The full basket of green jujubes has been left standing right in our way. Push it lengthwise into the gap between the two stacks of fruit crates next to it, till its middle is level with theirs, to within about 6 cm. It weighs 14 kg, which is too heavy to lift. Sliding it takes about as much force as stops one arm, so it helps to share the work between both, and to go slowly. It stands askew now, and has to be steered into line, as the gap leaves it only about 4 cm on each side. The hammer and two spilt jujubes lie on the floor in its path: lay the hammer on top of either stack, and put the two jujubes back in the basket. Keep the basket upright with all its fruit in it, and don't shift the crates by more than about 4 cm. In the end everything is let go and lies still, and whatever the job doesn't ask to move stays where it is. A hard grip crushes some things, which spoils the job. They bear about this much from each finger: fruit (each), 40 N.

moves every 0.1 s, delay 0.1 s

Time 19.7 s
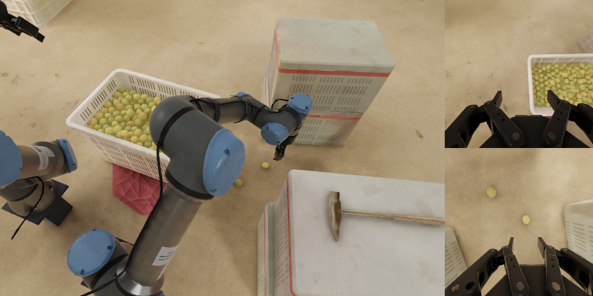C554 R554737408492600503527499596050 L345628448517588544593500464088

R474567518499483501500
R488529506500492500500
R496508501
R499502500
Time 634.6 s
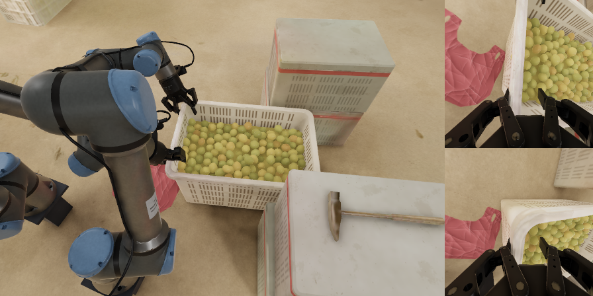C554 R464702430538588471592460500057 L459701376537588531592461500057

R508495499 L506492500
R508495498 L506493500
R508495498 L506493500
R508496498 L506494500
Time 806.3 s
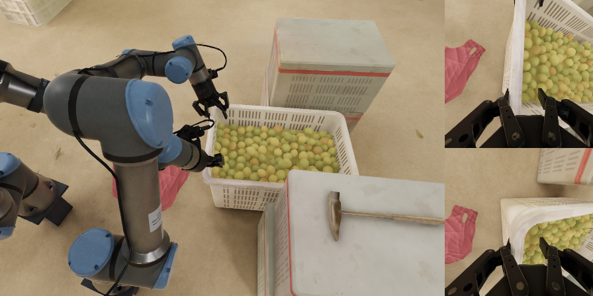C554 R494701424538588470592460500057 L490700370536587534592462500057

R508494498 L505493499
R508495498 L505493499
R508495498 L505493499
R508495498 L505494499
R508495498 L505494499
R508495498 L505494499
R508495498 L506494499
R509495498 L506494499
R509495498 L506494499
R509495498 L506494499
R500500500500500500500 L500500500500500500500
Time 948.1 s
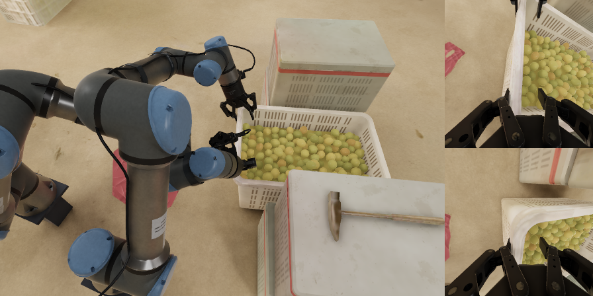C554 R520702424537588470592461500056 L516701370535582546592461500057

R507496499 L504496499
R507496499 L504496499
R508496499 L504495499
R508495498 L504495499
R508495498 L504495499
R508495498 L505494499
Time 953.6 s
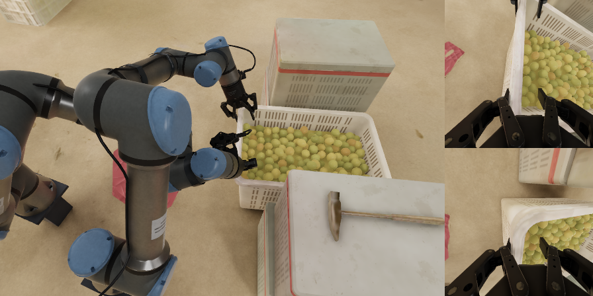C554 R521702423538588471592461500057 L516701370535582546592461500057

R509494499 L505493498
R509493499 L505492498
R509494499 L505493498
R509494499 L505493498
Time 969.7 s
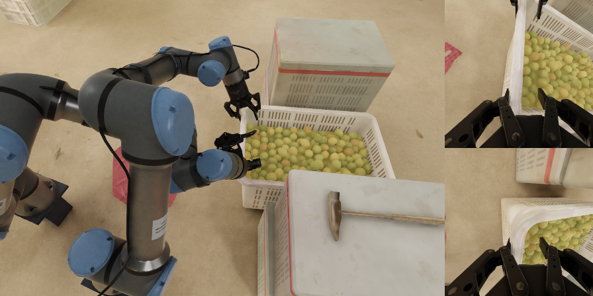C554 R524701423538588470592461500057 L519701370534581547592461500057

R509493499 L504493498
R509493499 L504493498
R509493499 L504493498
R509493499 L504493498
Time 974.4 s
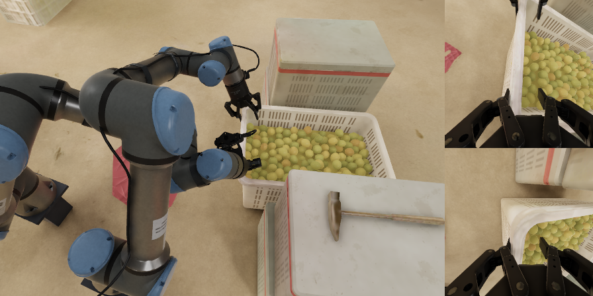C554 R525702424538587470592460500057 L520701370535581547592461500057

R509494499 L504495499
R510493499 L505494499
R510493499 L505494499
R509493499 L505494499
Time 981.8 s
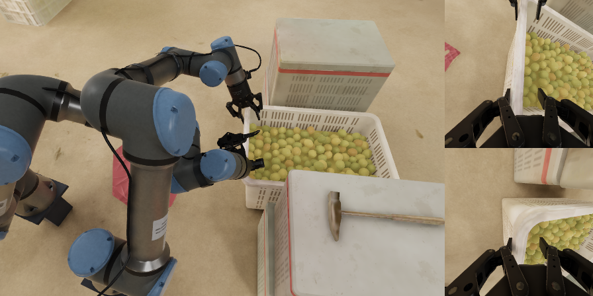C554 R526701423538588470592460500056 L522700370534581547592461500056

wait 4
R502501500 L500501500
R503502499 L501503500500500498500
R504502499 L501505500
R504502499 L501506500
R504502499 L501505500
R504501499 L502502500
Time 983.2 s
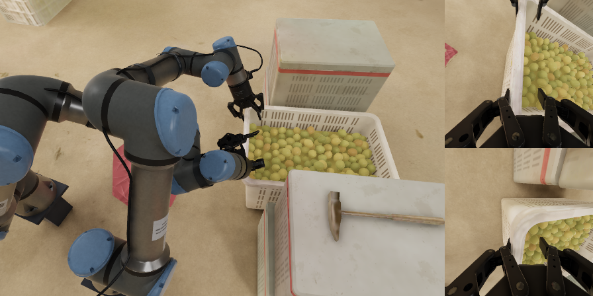C554 R527702423538588470592461500056 L522700370536581547591459500056

R506497499 L503499499
R507497499 L503498499
R507496498 L503497499
R507496498 L503497499
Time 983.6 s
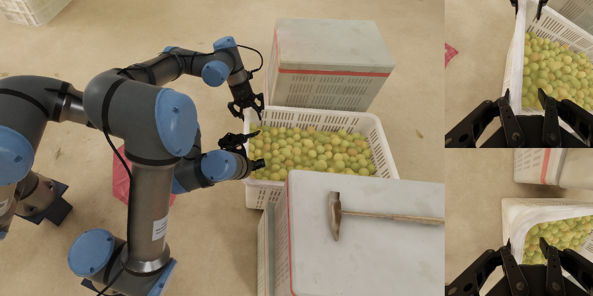C554 R527702423537588470592461501057 L523701370535581547592460500057

R508496498 L504496499
R508495498 L504496499
R508495498 L504495499
R509494498 L504495499
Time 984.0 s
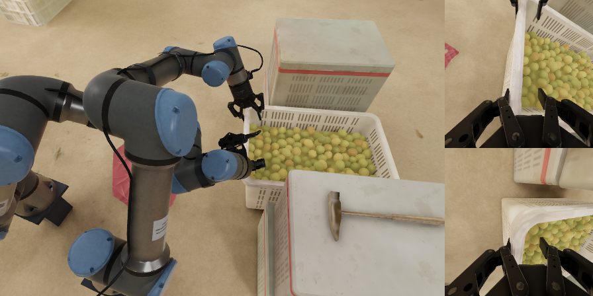C554 R528702423537588470592461501057 L523701370535581547592461500057

R509494498 L505494499
R509493498 L505494499
R509493498 L505493499
R509493498 L505494499
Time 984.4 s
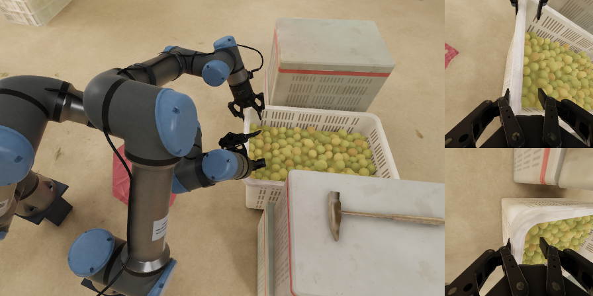C554 R528701423537588470592461501057 L523700370534581547592461500057

R509493498 L505493499
R509494498 L505494498
R509494498 L505494498
R508495498 L504495498
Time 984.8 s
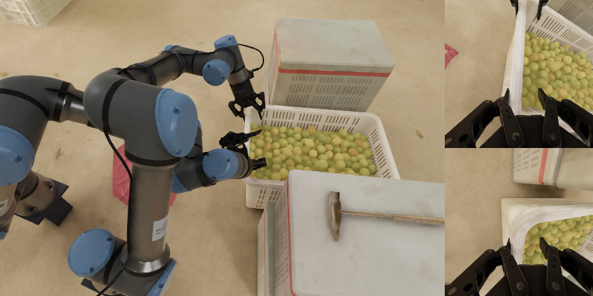C554 R528701423537588470592461501057 L523700370534581547592461500057

R508495498 L504495498
R508495498 L505495498
R509496498 L505496498
R509496498 L505496498
R508496498 L505496498
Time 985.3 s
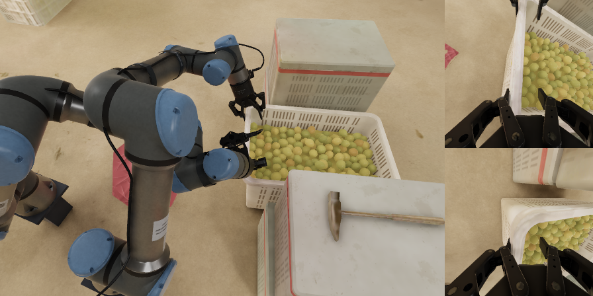C554 R528701423537588470592461501057 L524699370534581547592461500057

R500500500500500500500 L500500500500500500500
R500500500 L500500500500500500500
R496497501
R497496500 L499502500
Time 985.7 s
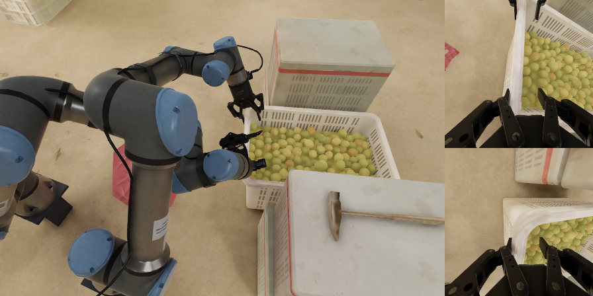C554 R527702423537588470592462501056 L523701370534582547592462500056

R496499500
hold
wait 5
R502501500500501499500 L500501499500500499500
R504501500501501498500 L500502499500500497500
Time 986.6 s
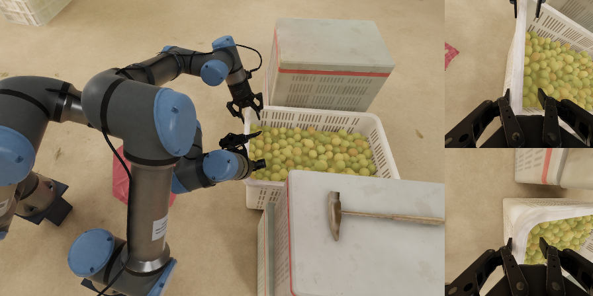C554 R526701423537588470592461501056 L523701370534581547592462500056

R505502499 L500503499
R505503499 L500502499
R504501499
R504500499 L501499499
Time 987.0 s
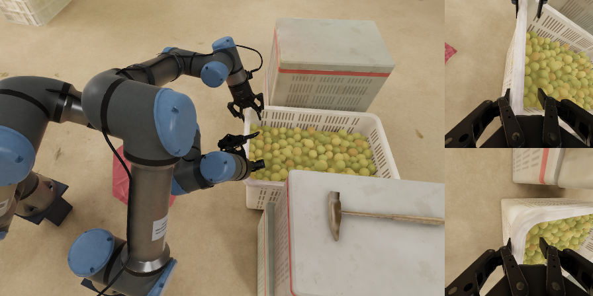C554 R528702423538588471592460500056 L523702370536581547591459500056

R504500500 L502498499
R504500500 L502498499
R505499500 L502498499
R506498499 L502498499
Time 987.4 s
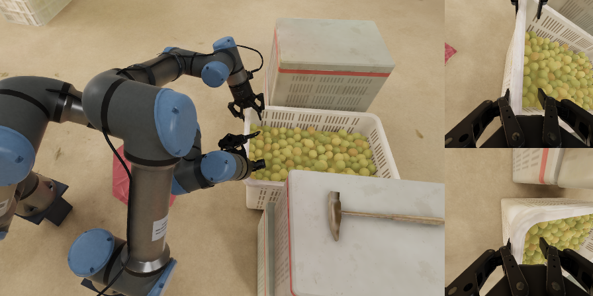C554 R528702423538588470592460500056 L523701370536581547591459500056

R506498499 L502497499
R507497499 L503497499
R507497499 L503496499
R507497499 L503496499
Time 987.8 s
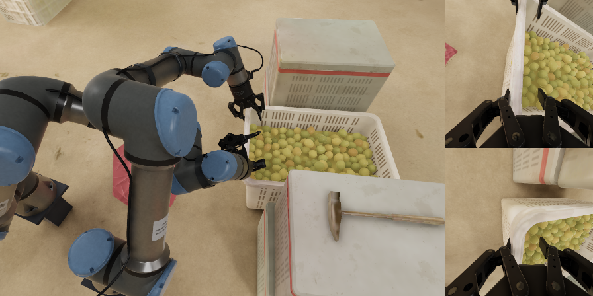C554 R528702423537588470592461500056 L523701370535581547592460500057

R508496499 L504495499
R508496499 L504495499
R508495499 L504494499
R509495499 L504494499
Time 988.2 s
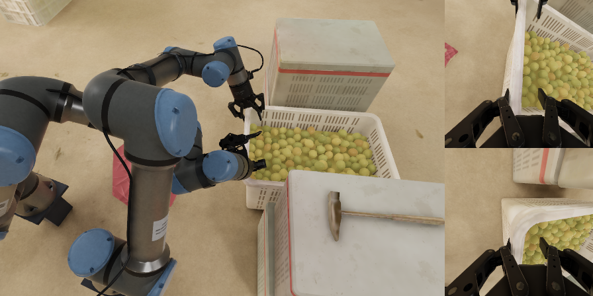C554 R528702423537588470592461500057 L523701370535581547592461500057

R509494499 L504493499
R509494499 L505493498
R509494499 L505493498
R509494499 L505492498
R509494499 L504493498
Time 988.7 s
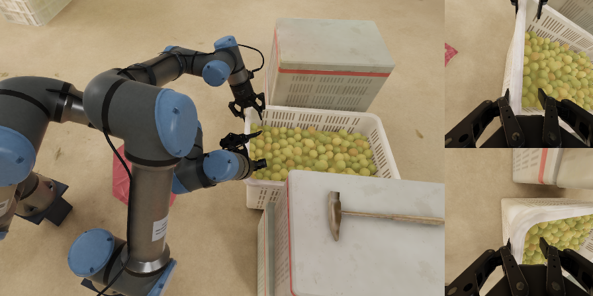C554 R528701423537588470592461500057 L524700370535581547592461500057

R509494499 L505493498
R509495499 L505494498
R509495499 L505494498
R509495499 L504494498
R509496499 L505494498
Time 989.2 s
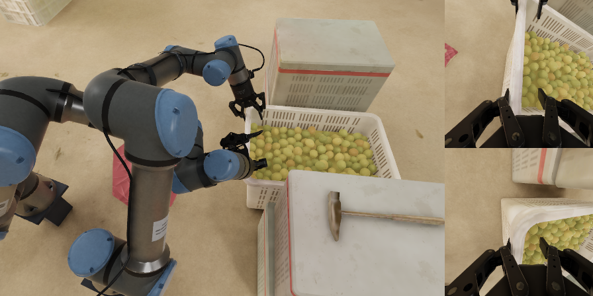C554 R529701423537588470592461500057 L524700370535581547592461500057

R509496499 L505495498
R509496499 L505495498
R509496498 L505495498
R509496498 L505495498
R509496499 L505495498
R510496499 L505495498
R510496499 L505495498
R510496499 L505495498
R510495498 L506494498
R510495499 L506494499
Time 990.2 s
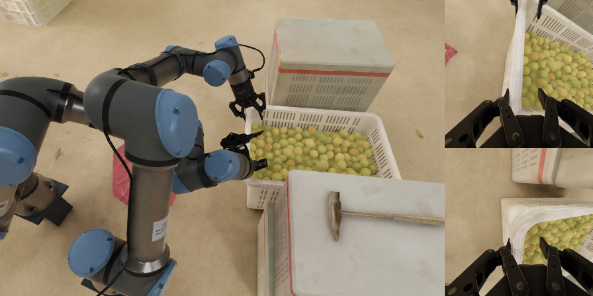C554 R529701423537588470592461500057 L524700369535581547592461500057

R510496499 L505494498
R500500500500500500500 L500500500500500500500
R500500500 L500500500
R495499501 L494500500
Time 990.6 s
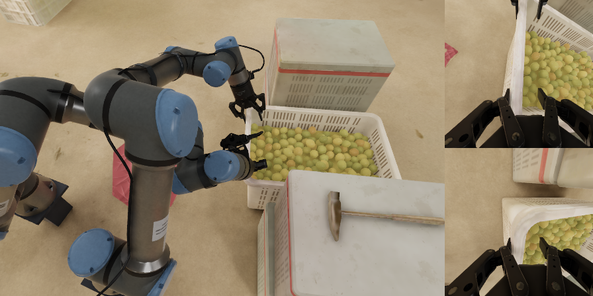C554 R528702423537588470592462500056 L524701369534581547592461500056

R498496502 L497496500
R498499501 L497498500
hold
hold
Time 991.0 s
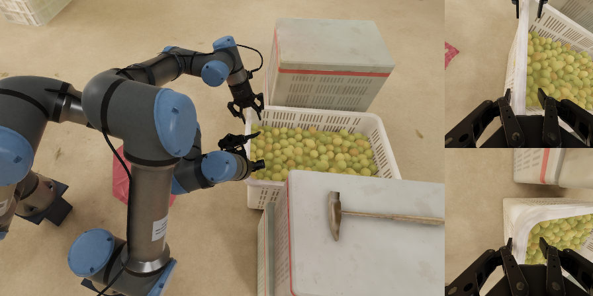C554 R527701423537588470592461500056 L522701369534581547592461500056

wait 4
R501500500500500499500 L501500500
R503501500500500498500 L502501501500500499500
R503501500 L502502501
R503501501 L502504501
R503502501 L501505501
R504502501 L502505501
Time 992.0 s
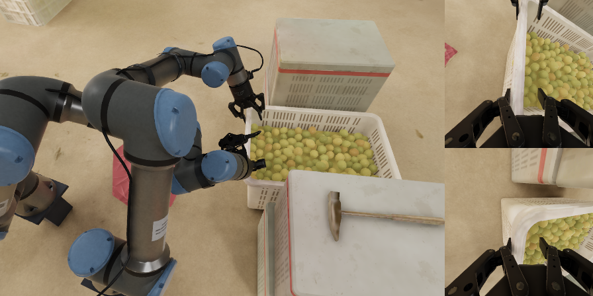C554 R528701423539587470591460500056 L523701370535581547592460500056

R503501501 L502502500
R503500501 L502501500
R503499500 L502500499
R504498500 L502499499
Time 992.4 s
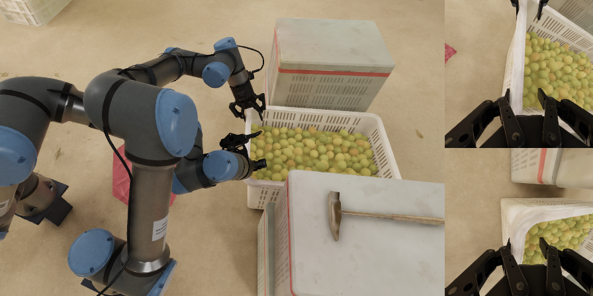C554 R529702423538587470592460500056 L524701370535581547592460500056

R504498500
R505497500 L502499499
R506497500 L503498499
R507496500 L503497499
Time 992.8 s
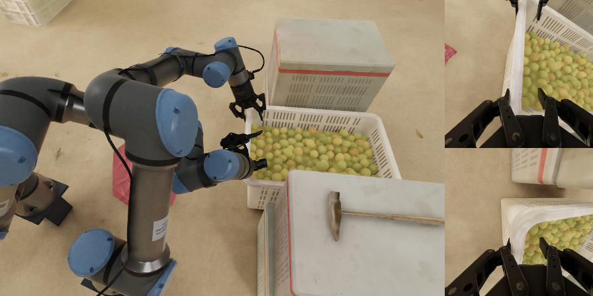C554 R529702423538588470592460500056 L524701370535581547592461500057

R507495500 L503497499
R507495499 L503496499
R507495499 L504496499
R507494499 L504495499
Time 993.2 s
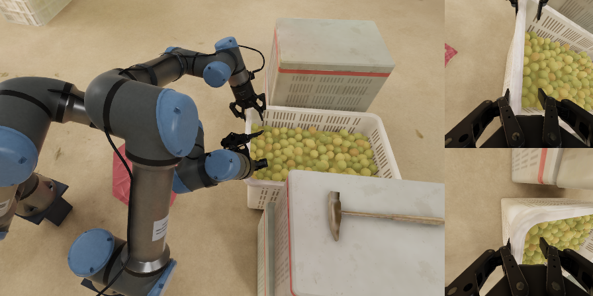C554 R529702423538588470592461500057 L524701370534581547592461500057

R508494499 L504495499
R508493499 L504494499
R508493499 L504494498
R508493499 L505494498
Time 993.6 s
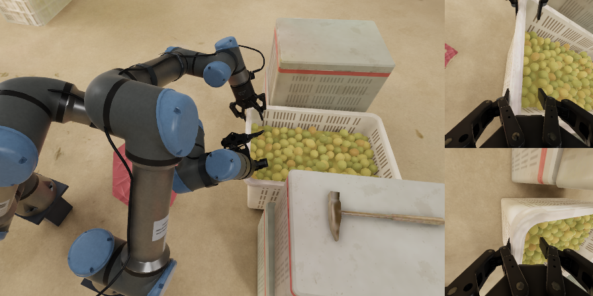C554 R529702423538588470592461500057 L524700370534581547592461500057

R508493499 L504494498
R508493499 L504494498
R508493499 L504494498
R508493499 L504494498
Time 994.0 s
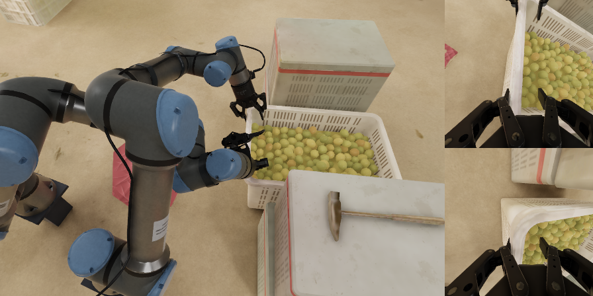C554 R530701423538588470592461500057 L525700370534581547592462500057

R508493499 L504494498
R508493499 L505494498
R508494499 L504495498
R508494499 L504495498
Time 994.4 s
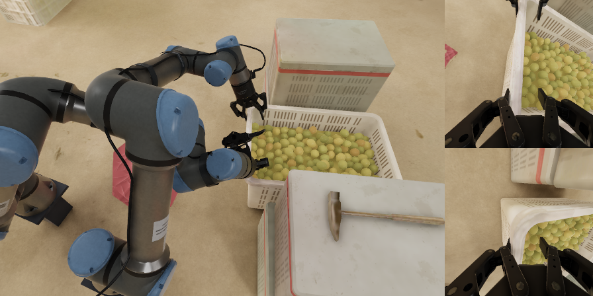C554 R530701423538588470592461500057 L525699370534581547592462500057

R508495499 L504496498
R508495499 L504496498
R508495499 L505496498
R508495499 L505496498
R508495499 L505496498
R508495499 L505496498
R508495499 L504496498
R508496499 L504497498
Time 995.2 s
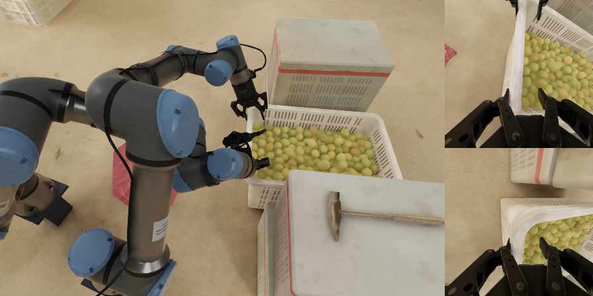C554 R531700423538588470592461500057 L526699370534581547592461500057

R508496499 L504497498
R508496499 L505497498
R508496499 L505496498
R508495499 L505496498
R508495499 L505496498
R508496499 L505496498
R508496499 L505496498
R508495499 L505496498
R500500500500500500500 L500500500500500500500
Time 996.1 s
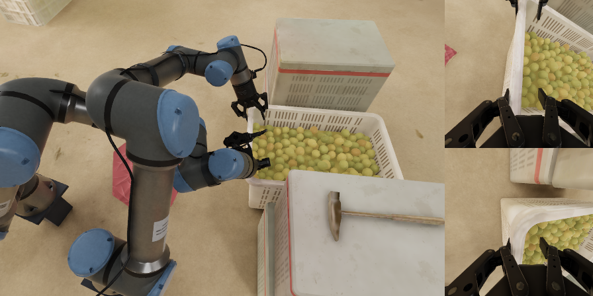C554 R531701423538588470592461500057 L526699370534581547592462500057

R500500500 L500500500
R495498502 L495502500
R498495502 L494500500
R497498501 L494501500
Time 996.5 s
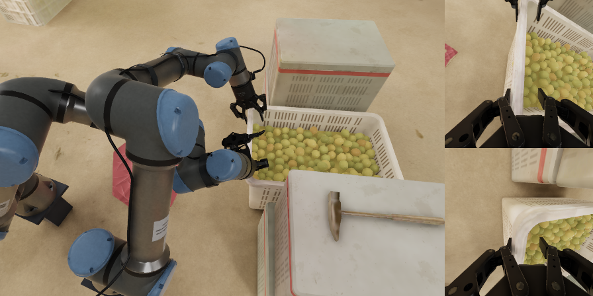C554 R529702423538588470592461500056 L525700370534581547592462500056

L496500500
hold
hold
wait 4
R498494499500500500531 L498497501500500500532
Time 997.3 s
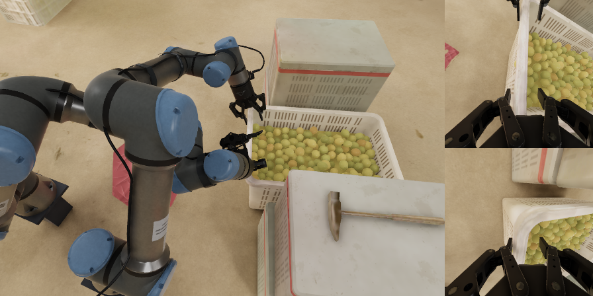C554 R529702423538588470592461500056 L523700370534581547592462500056

R496488498500500500531 L495493501500500500532
R495484497500500500530 L493490502500500500530
R495485498500500500517 L493490502500500500516
R495484498500500500505 L493490502
